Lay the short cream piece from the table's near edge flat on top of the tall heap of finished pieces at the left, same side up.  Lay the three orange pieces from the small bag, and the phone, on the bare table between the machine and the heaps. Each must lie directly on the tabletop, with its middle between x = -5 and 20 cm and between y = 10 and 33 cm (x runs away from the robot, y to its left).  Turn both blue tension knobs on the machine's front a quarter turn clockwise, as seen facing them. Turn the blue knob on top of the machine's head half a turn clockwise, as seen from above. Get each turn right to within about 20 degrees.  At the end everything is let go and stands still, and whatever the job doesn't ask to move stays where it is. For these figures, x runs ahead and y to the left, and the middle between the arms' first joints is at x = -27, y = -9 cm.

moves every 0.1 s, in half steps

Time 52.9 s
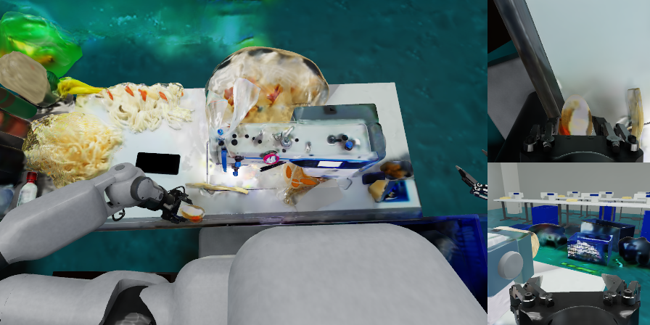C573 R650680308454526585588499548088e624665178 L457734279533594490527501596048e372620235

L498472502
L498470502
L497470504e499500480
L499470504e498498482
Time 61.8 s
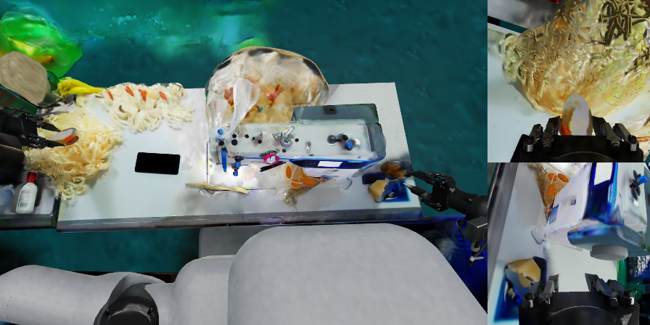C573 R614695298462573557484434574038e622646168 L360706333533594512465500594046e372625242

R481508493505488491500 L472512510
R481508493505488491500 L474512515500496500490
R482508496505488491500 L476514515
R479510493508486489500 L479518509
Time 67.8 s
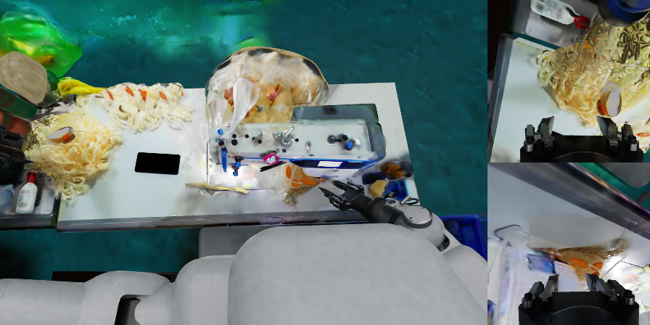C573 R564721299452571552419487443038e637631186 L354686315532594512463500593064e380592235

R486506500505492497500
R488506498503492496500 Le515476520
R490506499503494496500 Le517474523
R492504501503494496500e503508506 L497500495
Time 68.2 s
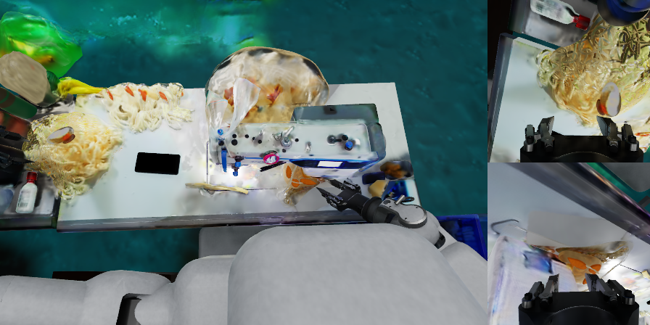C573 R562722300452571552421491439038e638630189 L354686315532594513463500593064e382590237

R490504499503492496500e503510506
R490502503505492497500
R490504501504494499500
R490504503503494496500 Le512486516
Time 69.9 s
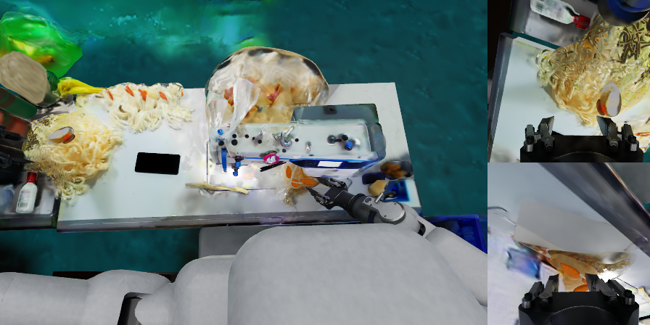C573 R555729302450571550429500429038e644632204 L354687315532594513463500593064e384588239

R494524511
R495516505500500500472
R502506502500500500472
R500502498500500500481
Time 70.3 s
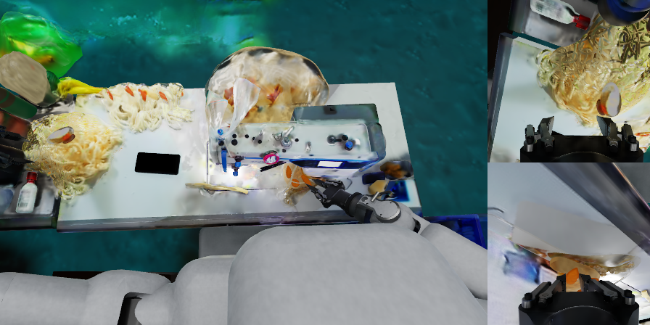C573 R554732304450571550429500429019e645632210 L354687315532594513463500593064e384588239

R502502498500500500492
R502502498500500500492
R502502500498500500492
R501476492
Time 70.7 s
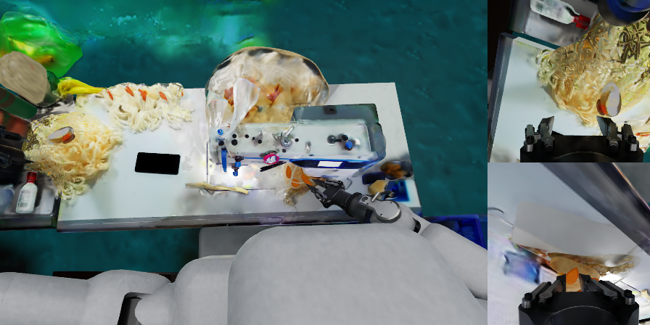C573 R554731303450571550429499429019e645632209 L354687315532594513463500593064e384588239

R502450486
R497458494
R494482499
R496496499
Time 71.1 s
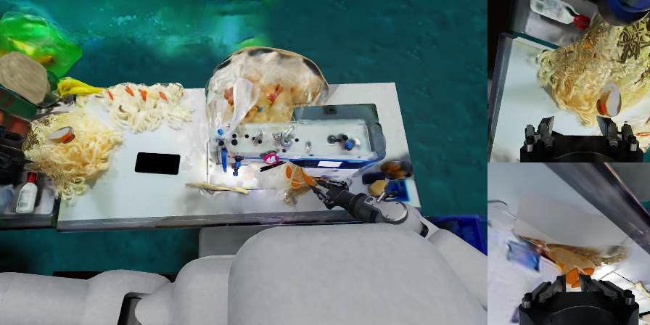C573 R554726302450571550429499429019e643632201 L354687315532594513463500593064e384588239

R498496500
R498496500
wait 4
R477498493502488502490
R452496485502476502490
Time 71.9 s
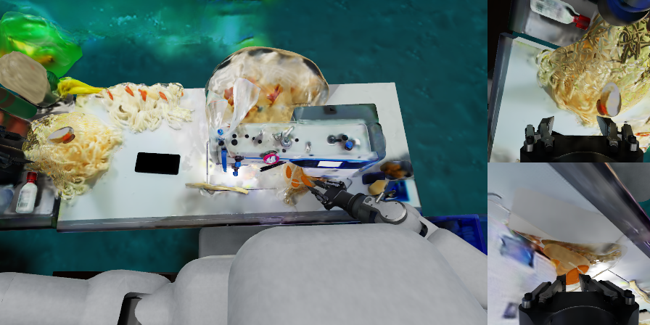C573 R551725300446570547434499425018e644632203 L354687315532594513463500593064e384588239

R438496479502470502490
R434494479502466502490
R456496486502476502490
R455496492502482500490
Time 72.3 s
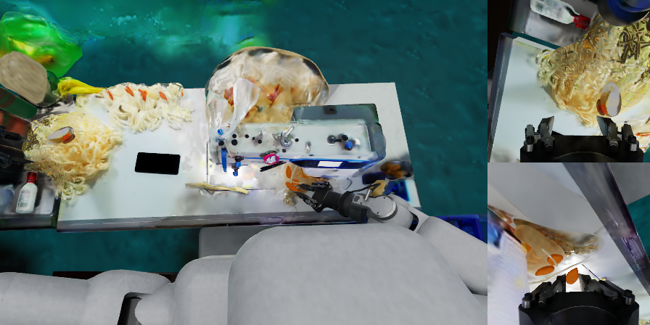C573 R539724297437569536450499414018e646631216 L354687315532594513463500593064e384588239

R441496488500480500490
R428494482500476502490
R429496486502482500490
R429496490502488500490
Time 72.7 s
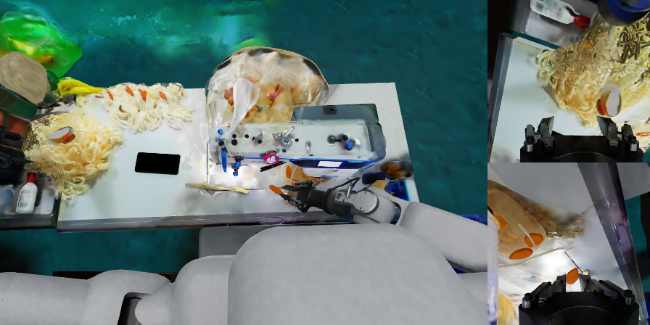C573 R525723295433569528462500408018e647630234 L354687315532594513463500593064e384588239

R425496486500488502490
R451500487498492500490
R452500493
R438500497
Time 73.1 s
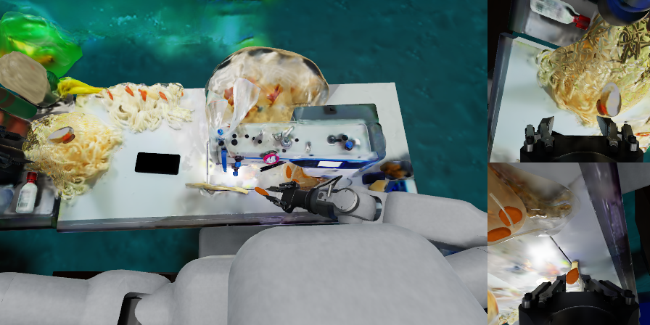C573 R514723293432569525465500406018e643630254 L354687315532594513463500593064e384588239

R424498492
R450500493
R452500493
R440500498500498498490
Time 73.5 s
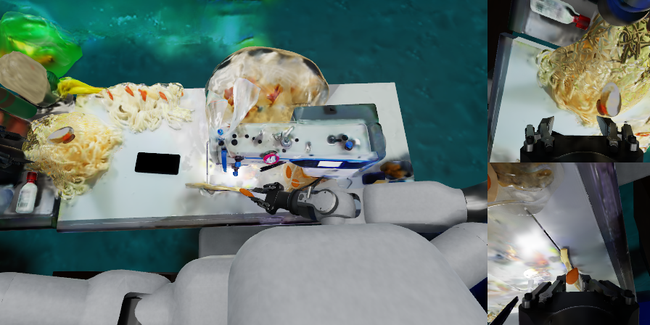C573 R502723292432569525466500406018e635632272 L354687315532594513463500593064e384588239

R426500496e427506607
R452500499e445496573
R454500500
R441502502
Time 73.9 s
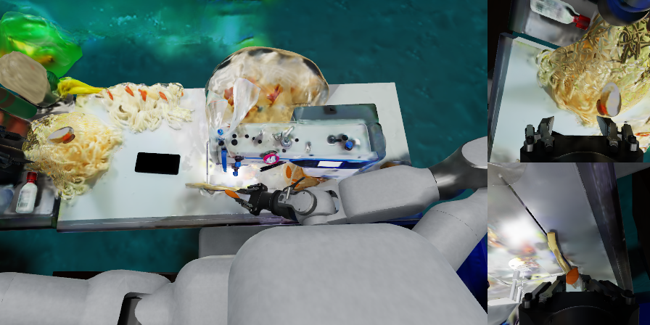C573 R490723291432570524466500406018e622633288 L354687315532594513463500593064e384588239

R426500498
R453502502e436492554
R454502500498500498490e430484553
R443502504
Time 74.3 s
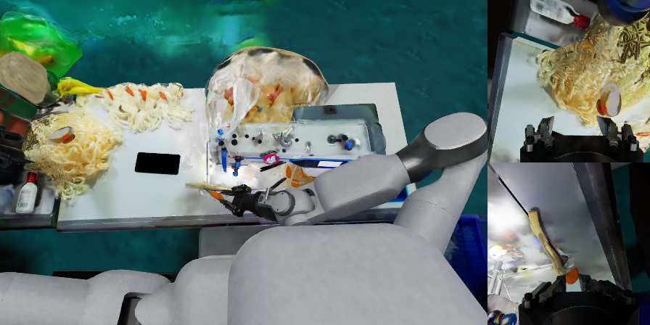C573 R478723290433570523466499406018e608634300 L354687315532594513463500593064e384588239

R427498502
R453502504
R451506501e431488533
R439510500500498498490e412486538
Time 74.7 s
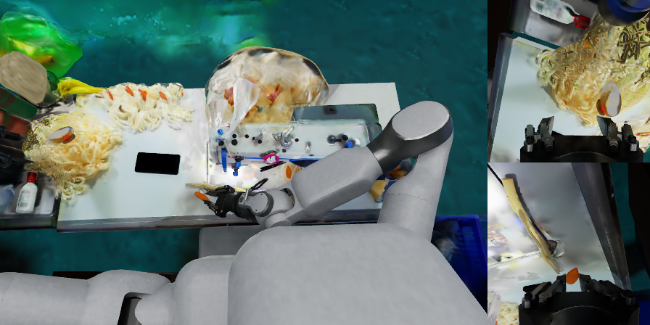C573 R468723290433570523466499406018e595636307 L354687315532594513463500593064e384588239

R429510500
R456506508
R454512500
R442518498e425508516
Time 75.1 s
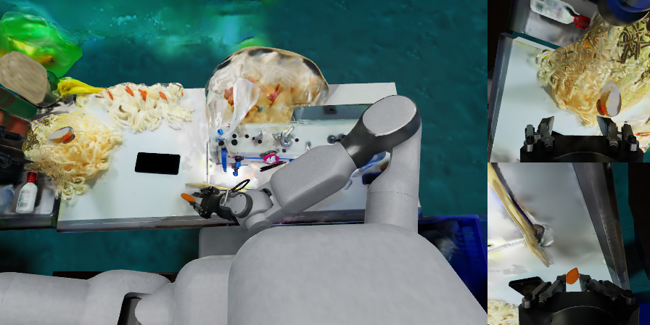C573 R455725289433571522468499405018e580638312 L354687315532594513463500593064e384588239

R430520494e415510515
R457514504
R463516503
R460518500
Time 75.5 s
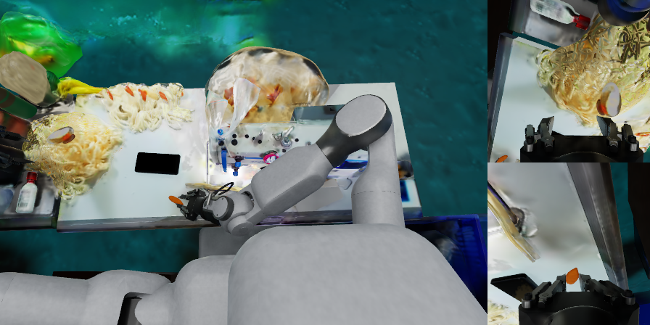C573 R445729287433571522468500405018e567641314 L354687315532594513463500593064e384588239

R460516497500498500490
R469514502
R475512503
R484508502
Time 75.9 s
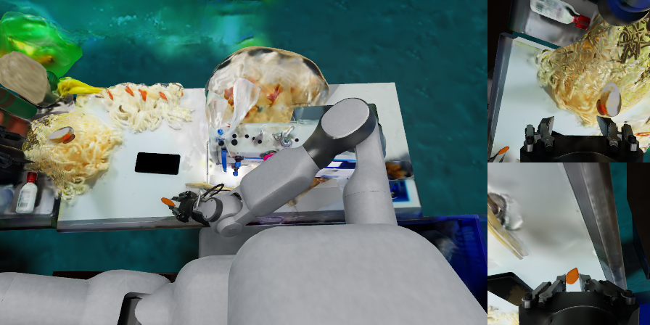C573 R439731287433571522469500405018e561643314 L354687315532594513463500593064e384588239

R490508503
R490512503
R490514503
R492514503
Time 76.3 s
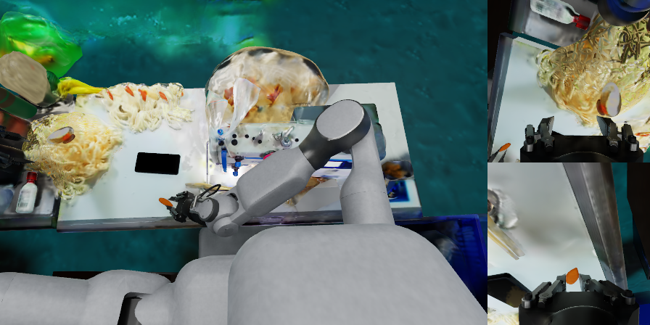C573 R437733287433571522469500405018e559645314 L354687315532594513463500593064e384588239

R492514503
R492514501
R497510504500500500517
R500506502500500500517
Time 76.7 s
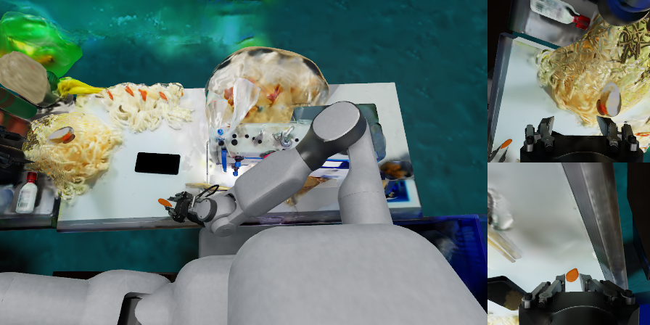C573 R436735287432571521470500405025e558646313 L354687315532594513463500593064e384588239

R502502502500502500513
R502502502
hold
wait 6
R517474496
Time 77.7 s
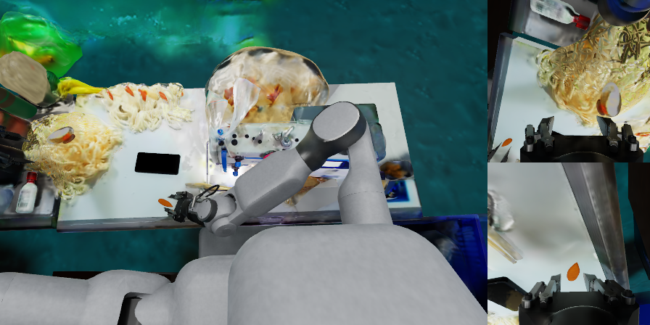C573 R437734287433571522469499405033e559645314 L354687315532594513463500593064e384588239

R535448493
R552446501502500500506
R562464506500500500506
R569476510
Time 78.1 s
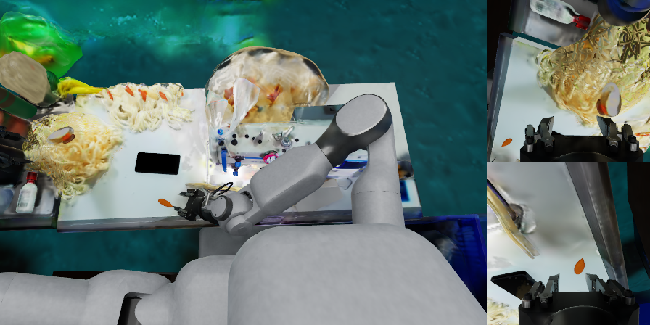C573 R448726288433571522468499405038e570639314 L354687315532594513463500593064e384588239

R569482510502500500505
R570486508502500500505
R572488506
R572490508
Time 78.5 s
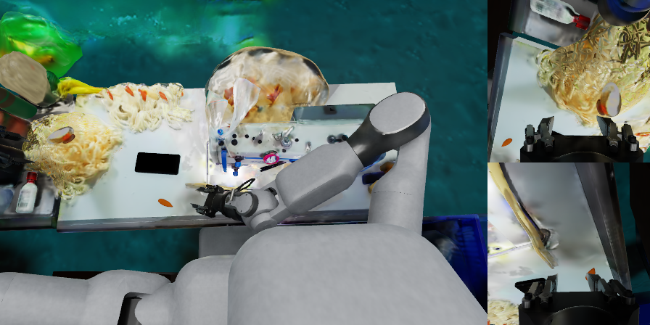C573 R460724290433571523467500406042e583634312 L354687315532594513463500593064e384588239

R572492506e570460477
R572494504e569460471
R572496502500500502500
R572498502
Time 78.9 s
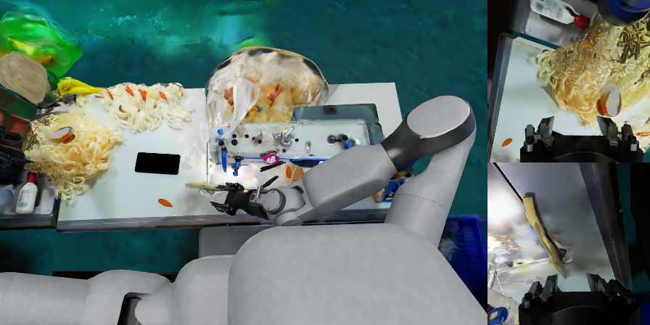C573 R477723291433570523467499406043e601627304 L354687315532594513463500593064e384588239

R573498500
R572496502502502500500
R572498502
R573498500
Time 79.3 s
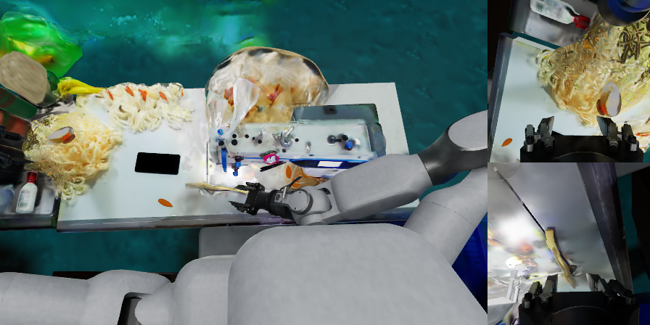C573 R492723292433570524467500406043e616622293 L354687315532594513463500593064e384588239

R572498504
R572498504500500502500
R572498504
R574498506502504502500
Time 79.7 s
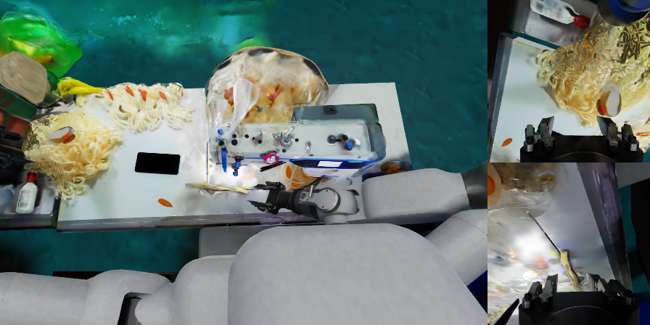C573 R507723292432569524467500406043e631618275 L354687315532594513463500593064e384588239

R572498506
R572498504e556496389
R573500512500506500500
R574502516500510500500
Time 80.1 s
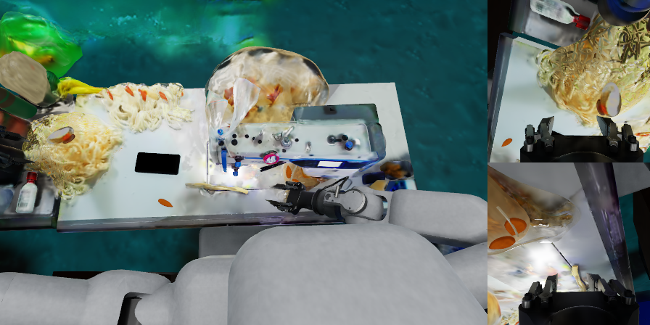C573 R522723292432569525464499407043e642621249 L354687315532594513463500593064e384588239

R572500516502512500500
R572500522502518500500
R567498529502524502500e478626307
R557496528502524500500e475542400
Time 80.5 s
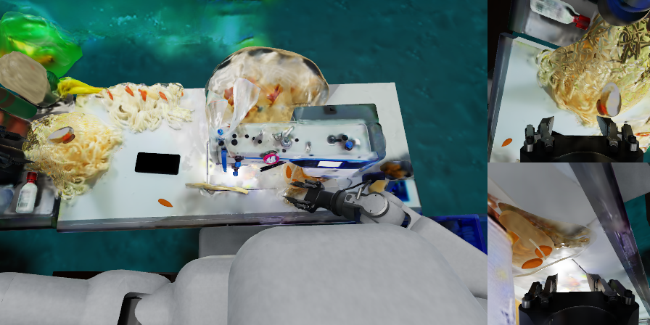C573 R535724296435569534453499412043e644645209 L354687315532594513463500593064e384588239

R542502514500514498500
R533502511500512500500
R531502512500514498500
R527504510500512498500
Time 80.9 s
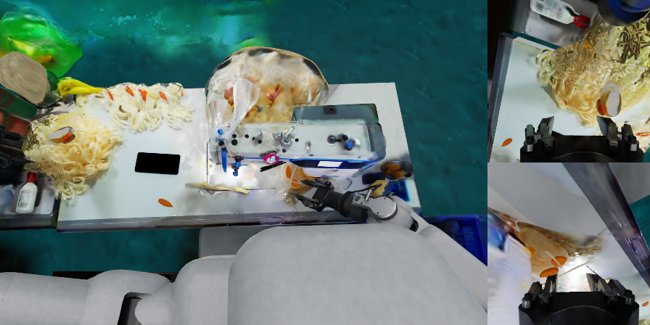C573 R542724298439569539445499416043e641647200 L354687315532594513463500593064e384588239

R519500509500508500500
R515500508500508500500
R517502506500508498500
R515502506500508498500
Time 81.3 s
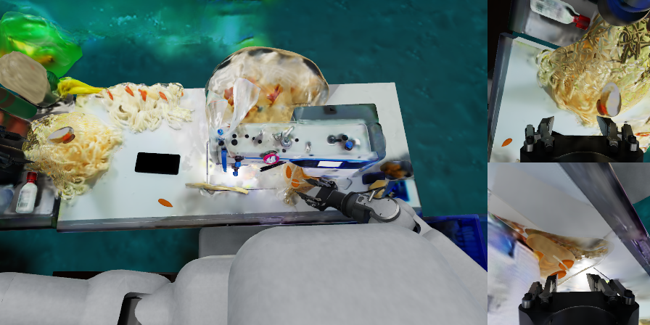C573 R545725299442569543441500420043e640648197 L354687315532594513463500593064e384588239

R515500506500506500500e499494492
R511498506500504500500e501492496
R507500505
hold
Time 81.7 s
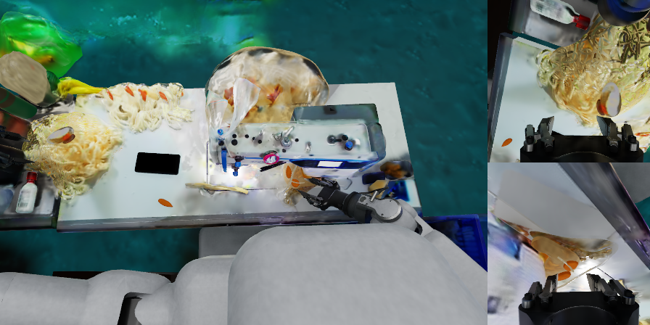C573 R547725300443569544439500421043e640647197 L354687315532594513463500593064e384588239

hold
hold
R490518511
R479534519
R484526514
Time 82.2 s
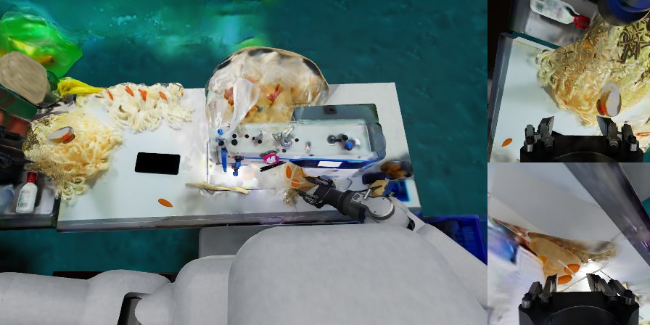C573 R544729302443570544438500421043e642647204 L354687315532594513463500593064e384588239

R491520509
R491522509
R495516505500500500473
R500504502500500500473
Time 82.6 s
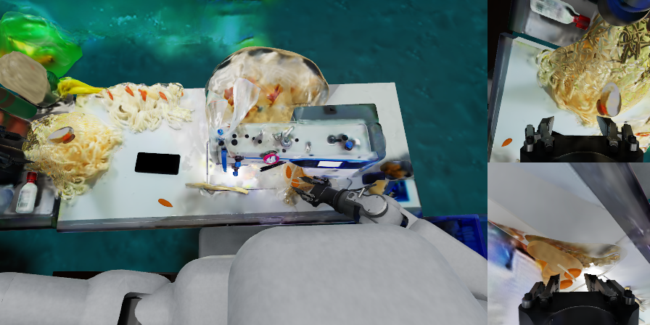C573 R543732303443569544439500421030e644646209 L354687315532594513463500593064e384588239

R502502500500500500482
R502502500500500500491
R502502500500500500492
R500502500500500500492
R501476492
R502448484
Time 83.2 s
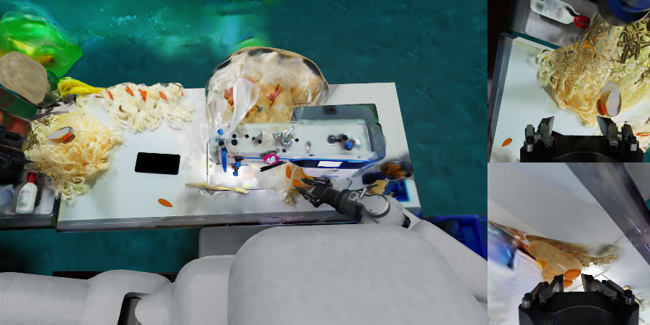C573 R544729302443570544438499421025e643646207 L354687315532594513463500593064e384588239

R495458491
R494482497e501492496
R498498500
R498496500
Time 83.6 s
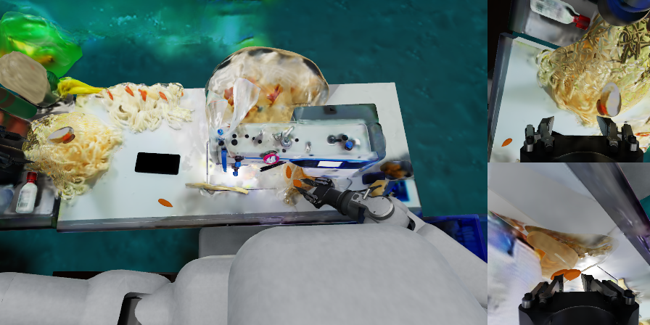C573 R543726301443570544438500421025e643645204 L354687315532594513463500593064e384588239

hold
hold
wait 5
R481496489500488500490
R465494479500478502490
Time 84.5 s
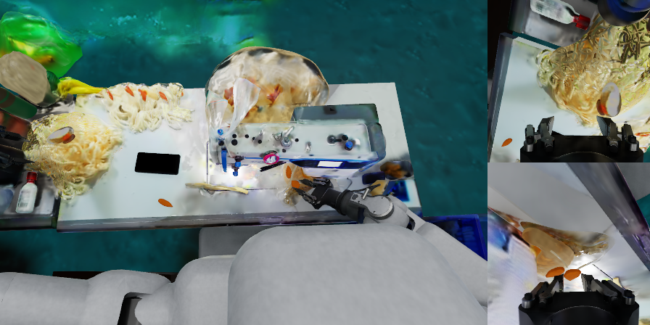C573 R540725300440569541443499418025e644644207 L354687315532594513463500593064e384588239

R449492475502472500490
R441496474500470500490
R448494479500476500490e517440611
R449498487500484498490
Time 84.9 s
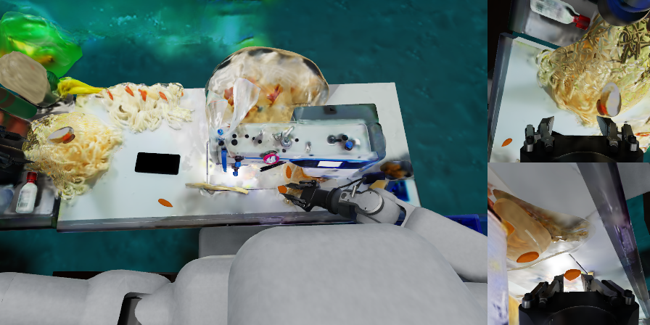C573 R530723296434568531458500409025e647636223 L354687315532594513463500593064e384588239

R437500485500488500490
R433504477499484496490
R456504482498490498490
R453500491
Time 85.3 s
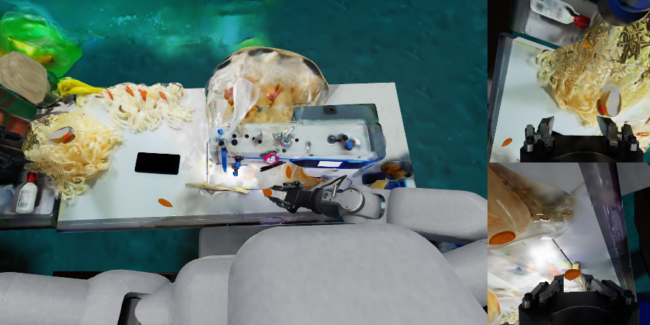C573 R517723294432569526465500406025e640618259 L354687315532594513463500593064e384588239

R440502496
R425500490500496500490
R453500491
R452500493
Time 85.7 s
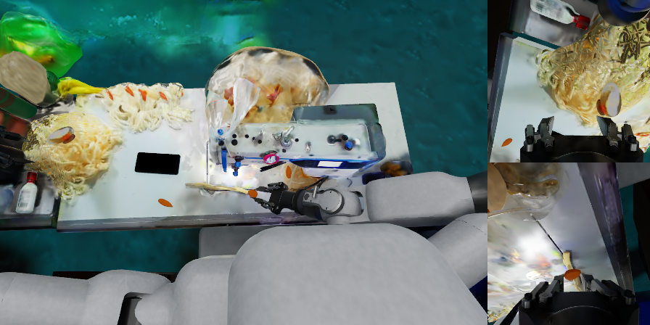C573 R506723293432569525466500406025e630618277 L354687315532594513463500593064e384588239

R440502498498500498490
R426500494
R454500500
R456500500
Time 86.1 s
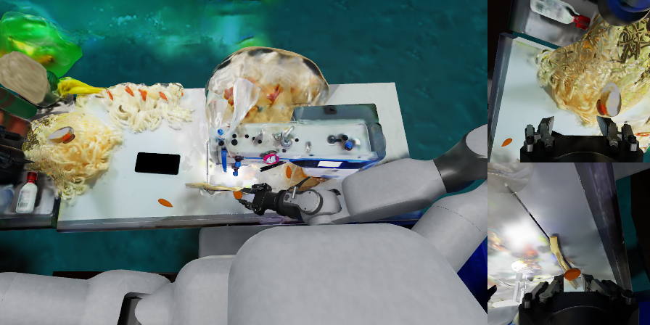C573 R495722291432569524466499406025e620621290 L354687315532594513463500593064e384588239

R441502502
R428500498500498498490
R456502500
R453500504
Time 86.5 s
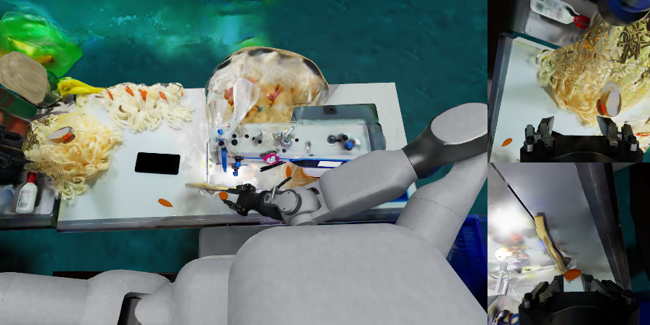C573 R482723291433570523466499406025e607625301 L354687315532594513463500593064e384588239

R441504504
R427500500
R455502502
R453504506502498500490
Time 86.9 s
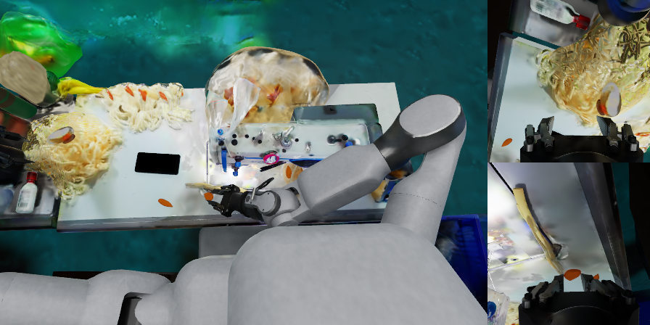C573 R471723290432570523467499406025e594629308 L354687315532594513463500593064e384588239

R440510510e432508527
R428510512e420512527
R456506512
R457510516
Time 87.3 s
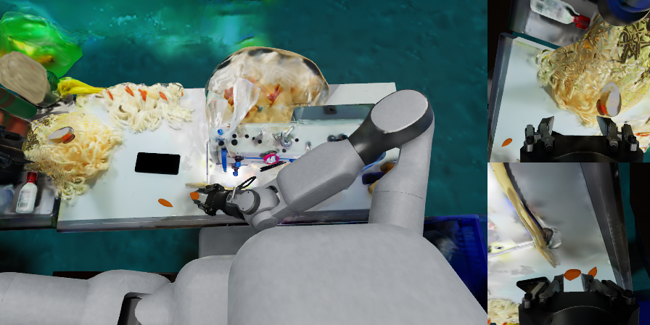C573 R459724291432570523468499405025e582632312 L354687315532594513463500593064e384588239

R445518521
R432522523500498500490
R457516518
R467516520
